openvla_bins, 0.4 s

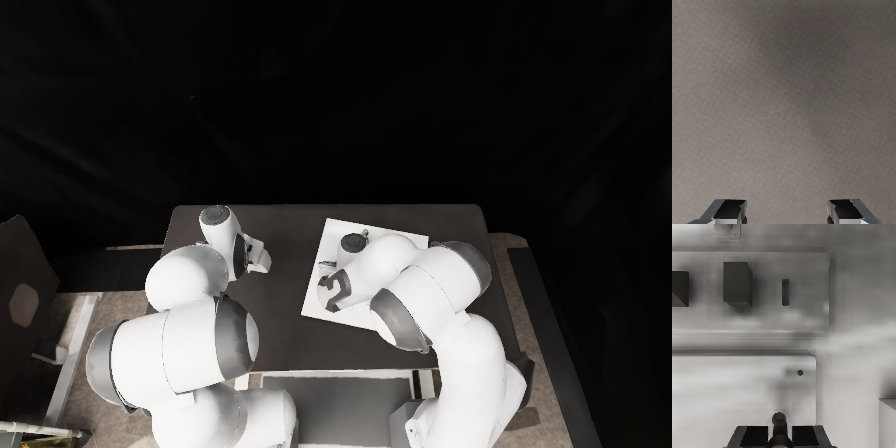R 45 198 1241, -1 53 85, 98 18 -10, 11. L -287 129 1124, -1 53 85, 98 18 -10, 39. Camera 1200, 1 -54 -84

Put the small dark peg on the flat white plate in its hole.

128 129 130 128 128 128 0 128 128 128 128 128 128 130
